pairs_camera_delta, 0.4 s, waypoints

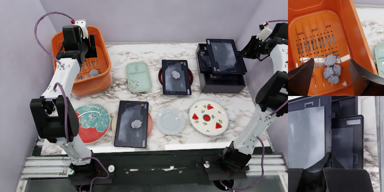R 510 -224 913, -23 -30 93, 93 22 30, 4. L -277 -223 841, -7 -50 86, 100 -7 4, 65. Camera 851, 0 -49 -87

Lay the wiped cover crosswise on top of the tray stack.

R: position x=+8 y=+19 z=+40 rotation rx=+1.4 ry=-0.4 rz=+0.3 grip=-4 | L: position x=+0 y=+0 z=+0 rotation rx=-0.1 ry=+0.0 rz=+0.0 grip=-1
